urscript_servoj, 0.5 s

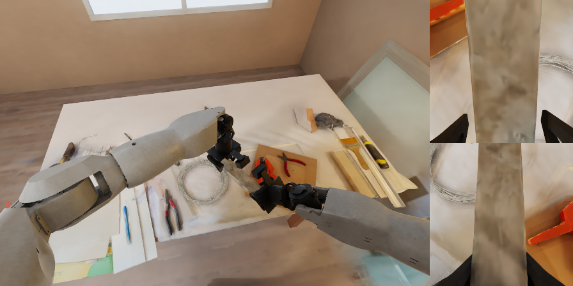R joints -28 -54 67 114 -61 -35 -19, 467 -86 127, 47 43 -77, 67 -74 0, 44. L joints 56 27 -77 -78 -19 0 80, 578 15 129, -13 -12 -98, -67 75 0, 67. Torso joints -53. Base. Head 0 53. Camera 159 63 816, 60 -1 -80, -2 -100 0
servoj([-0.4861, -0.9401, 1.1768, 1.9925, -1.0677, -0.6162, -0.3361]) # right
rq_move(129) # right
servoj([0.9700, 0.4658, -1.3507, -1.3530, -0.3347, 0.0004, 1.3902]) # left
rq_move(66) # left
set_torso([-0.053])
set_base([0.000, 0.000, 0.0000])
set_head([-0.0003, 0.9208])

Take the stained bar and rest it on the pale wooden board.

rq_move(254) # right
servoj([0.9825, 0.4700, -1.3486, -1.3613, -0.3272, 0.0021, 1.4128]) # left
rq_move(46) # left
set_base([0.000, 0.000, -0.0001])
